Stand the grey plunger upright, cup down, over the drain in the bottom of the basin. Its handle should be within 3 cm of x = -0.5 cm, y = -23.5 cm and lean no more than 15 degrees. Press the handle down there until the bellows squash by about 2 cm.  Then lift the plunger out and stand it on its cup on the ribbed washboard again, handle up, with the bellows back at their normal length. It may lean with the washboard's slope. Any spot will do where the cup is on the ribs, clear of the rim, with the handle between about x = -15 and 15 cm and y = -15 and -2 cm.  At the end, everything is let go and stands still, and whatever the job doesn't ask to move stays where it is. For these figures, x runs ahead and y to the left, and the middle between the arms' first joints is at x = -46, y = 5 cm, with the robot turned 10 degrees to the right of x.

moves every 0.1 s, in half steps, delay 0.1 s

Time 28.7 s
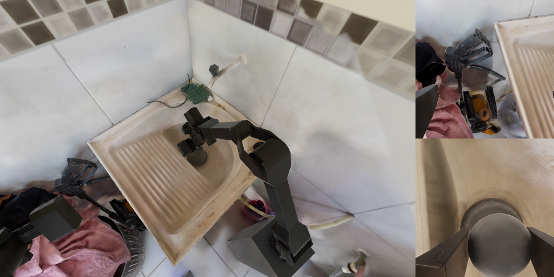C558 R488670351472590533579502561036 L417586264459564565584500554086

R502532499497500502490
R502536499
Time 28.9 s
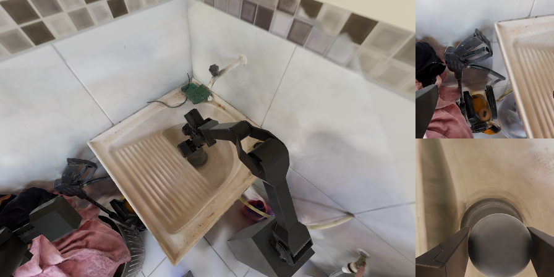C558 R488673351472590533579502561036 L417586264459564565584500554086

R502536496
R502536496
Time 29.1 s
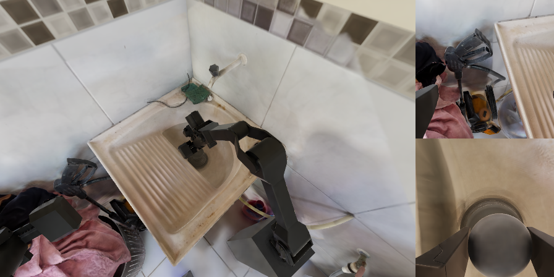C558 R488676351472590532579503561036 L417586264459564565584500554086

R502536496
R506532494
